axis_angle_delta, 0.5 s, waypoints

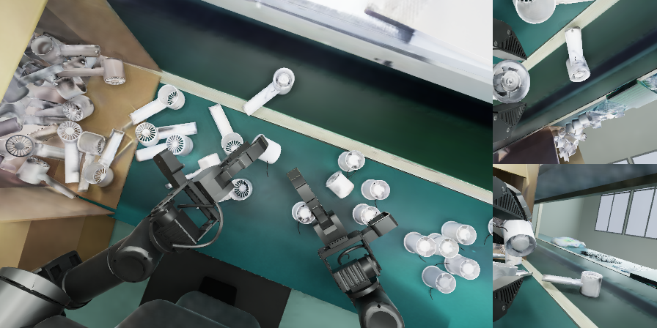R 330 -53 129, 60 79 -9, 9 -19 -98, 73. L 356 52 149, 80 -35 -48, 29 -47 83, 56. Camera 266 32 758, 7 4 -100, 36 -93 -1

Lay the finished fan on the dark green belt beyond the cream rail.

right position: 0.7 3.1 -1.3; rotation: -0.47 -0.68 0.56 22.4; gripper: 7.4
left position: -1.3 1.4 0.2; rotation: 1.00 -0.04 -0.05 14.4; gripper: 1.4
